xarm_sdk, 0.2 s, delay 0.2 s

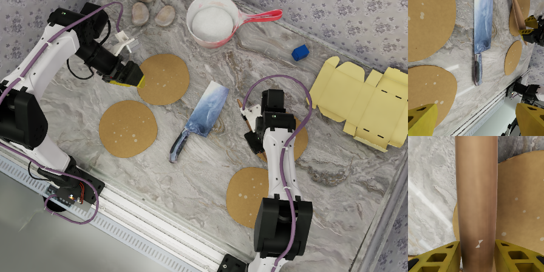R 364 -144 42, 4 1 -100, 83 -56 3, 27. L 311 237 162, 2 -72 -70, 3 -70 72, 70. Camera 104 -94 1062, 18 10 -98, 48 -88 0
right.set_servo_cartesian([363.8, -144.3, 42.1, 178.5, -1.8, 56.0])
right.set_gripper_position(251)
left.set_servo_cartesian([310.7, 237.5, 162.0, 134.2, 0.5, 1.9])
left.set_gripper_position(642)

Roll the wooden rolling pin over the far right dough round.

right.set_servo_cartesian([367.1, -151.5, 26.6, 180.0, 1.0, 56.3])
right.set_gripper_position(152)
left.set_servo_cartesian([310.5, 237.3, 161.8, 134.2, 0.6, 1.9])
left.set_gripper_position(643)
